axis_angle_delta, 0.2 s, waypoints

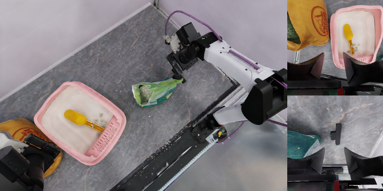R 295 -345 109, 29 1 -96, 1 -100 0, 61. L 320 282 264, 66 15 -73, 23 -97 0, 55. Camera 147 -2 801, 21 -16 -96, -62 -78 0

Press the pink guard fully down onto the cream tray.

right position: -1.3 0.0 3.4; rotation: -0.21 0.86 -0.46 0.7; gripper: 6.1
left position: 0.0 -0.1 0.0; rotation: 0.86 -0.51 0.00 0.7; gripper: 5.6
